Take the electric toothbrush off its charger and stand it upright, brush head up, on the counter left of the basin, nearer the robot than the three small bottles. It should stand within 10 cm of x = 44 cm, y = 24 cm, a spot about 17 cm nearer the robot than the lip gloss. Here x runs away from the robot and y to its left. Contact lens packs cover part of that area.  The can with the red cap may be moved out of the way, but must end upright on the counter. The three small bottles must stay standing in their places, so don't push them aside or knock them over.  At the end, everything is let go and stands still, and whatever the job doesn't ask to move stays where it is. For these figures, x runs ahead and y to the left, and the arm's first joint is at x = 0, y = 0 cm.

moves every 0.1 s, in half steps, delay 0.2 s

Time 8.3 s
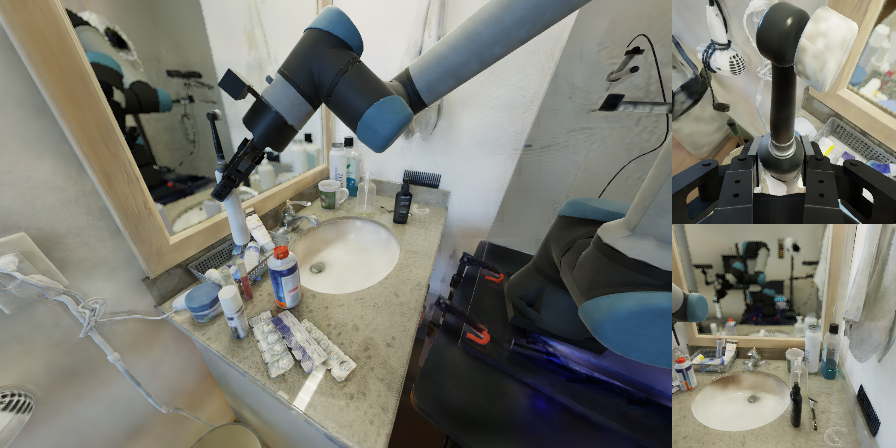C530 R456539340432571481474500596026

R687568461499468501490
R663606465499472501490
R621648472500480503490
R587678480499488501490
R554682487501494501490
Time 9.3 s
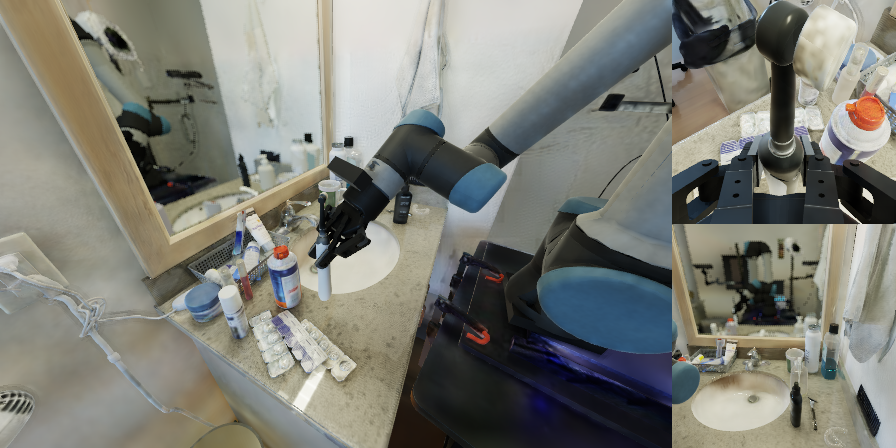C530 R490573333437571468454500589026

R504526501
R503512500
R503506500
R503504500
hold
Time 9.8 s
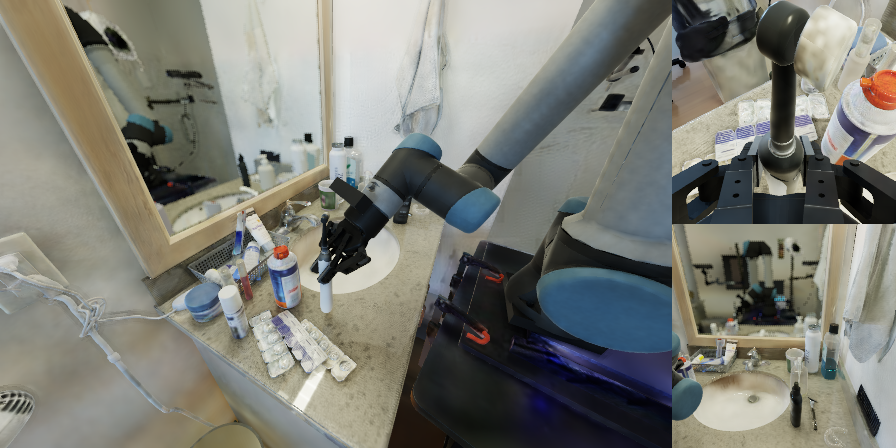C530 R491579333437571468454500589026

hold
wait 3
R500508500
R500518500
R500526500
R500530500
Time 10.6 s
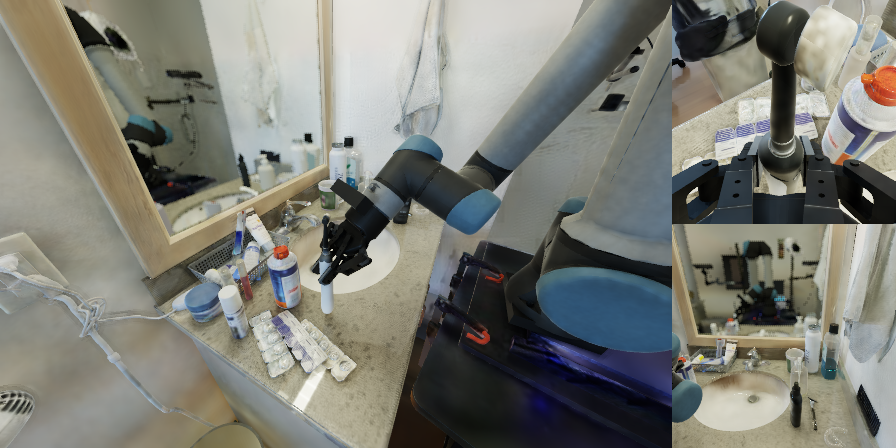C530 R491580333437571468454500589026

R499528499
R499524499
R499516499
R499510499
R500506500
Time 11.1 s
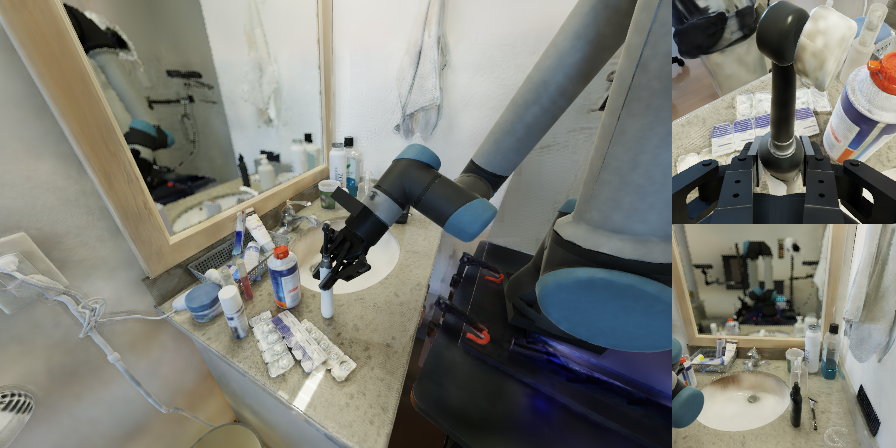C530 R491584333437571468454499589026

hold
R500502500499500499525
R500502500499500499525
R500502500499500499525
R500502500499500499525
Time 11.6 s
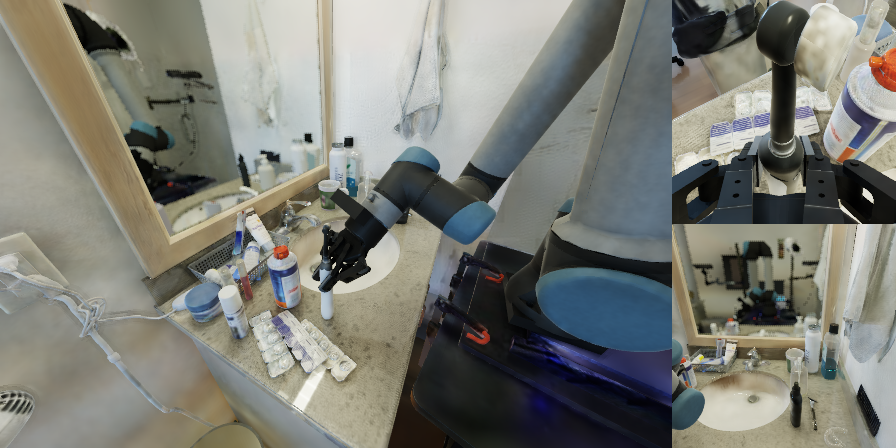C530 R491584333437571468454500589026

R500502500500500500525
R500500500500500500510
hold
hold
hold
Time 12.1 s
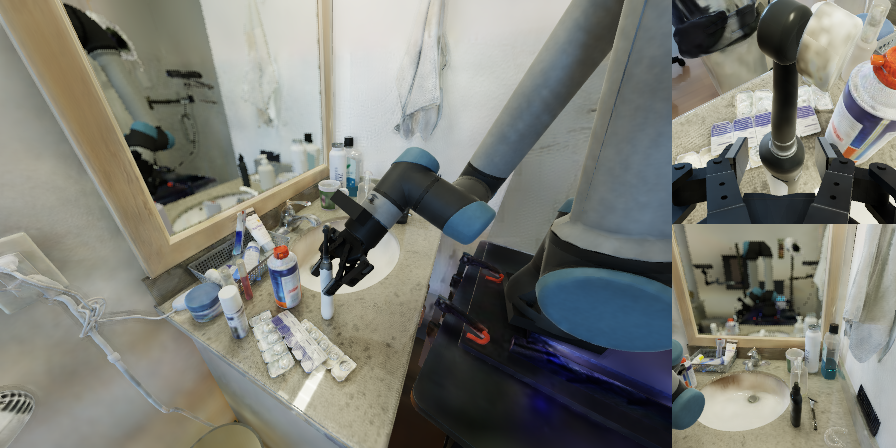C530 R491585333437571468454500589051

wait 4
R511486506500500500517
R521474510500500500517
R543450522500500500523
R563432531500500500523
R576418538500500500520
R583410540500500500512
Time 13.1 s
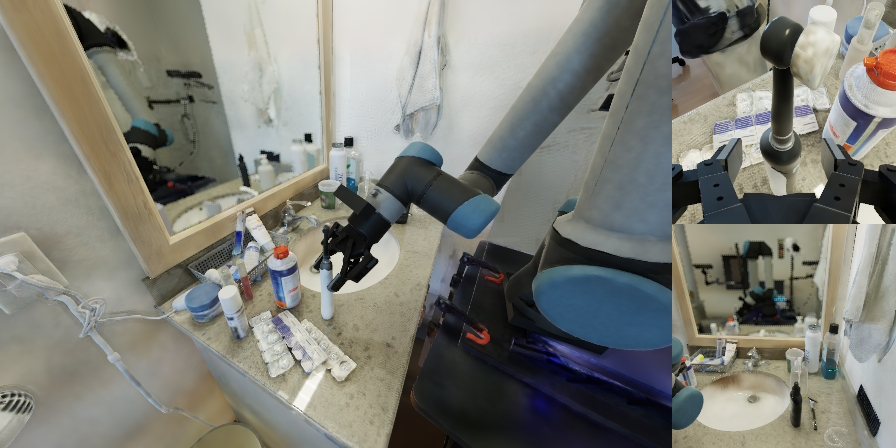C530 R495579335437571468454500589070

R574420534499500501514
R563434528499500501511
R544456516499500501508
R527472510500500500506
R514484506
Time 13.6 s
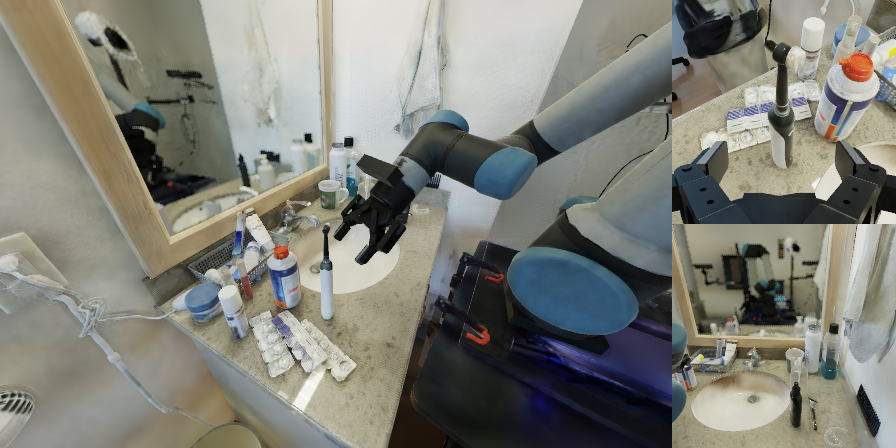C530 R505569340437571468454500589083

R506492503
R503496503
hold
hold
hold
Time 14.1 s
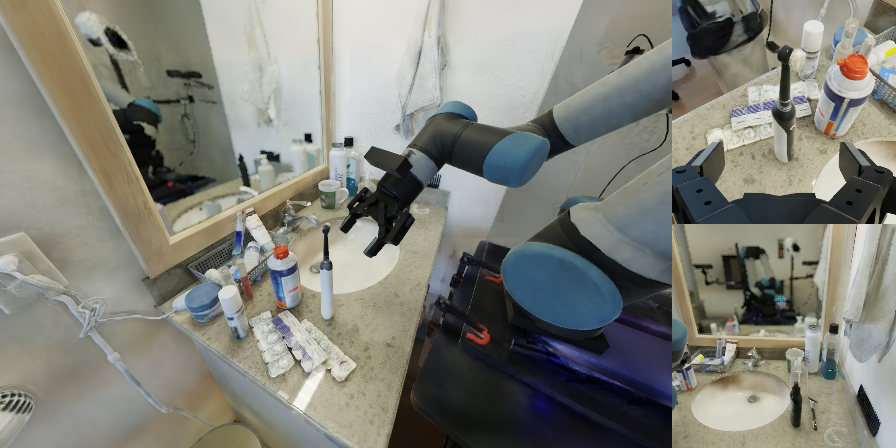C530 R507567341437571468454500589085

hold
hold
hold
hold
hold
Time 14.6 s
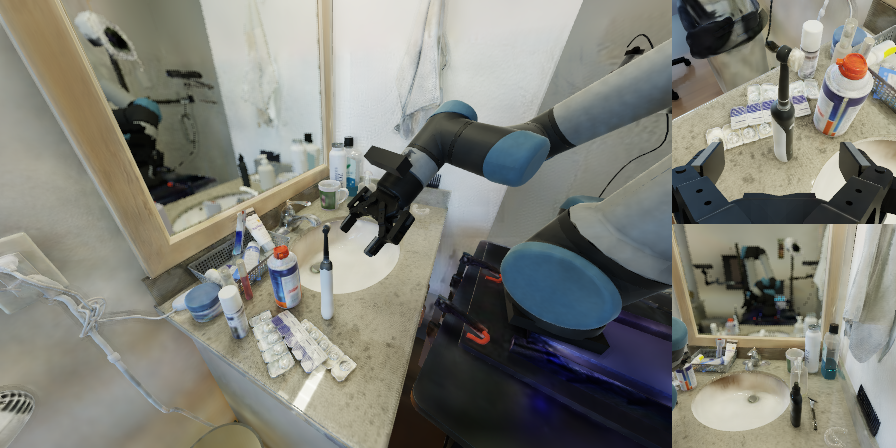C530 R507567341437571468454500589085

hold
hold
hold
hold
hold
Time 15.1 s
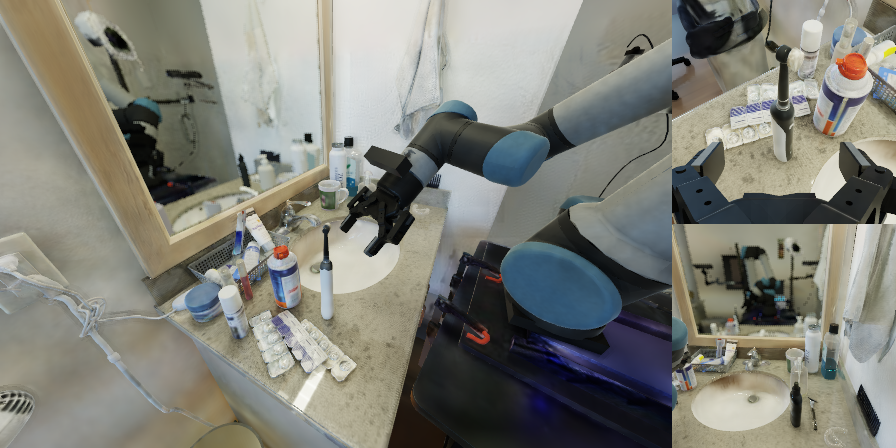C530 R507567341437571468454500589085

hold
hold
hold
hold
hold
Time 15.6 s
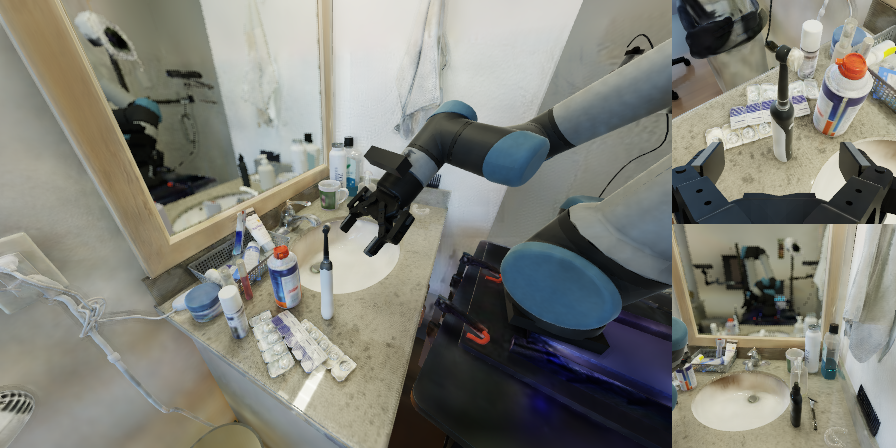C530 R507567341437571468454500589085

done
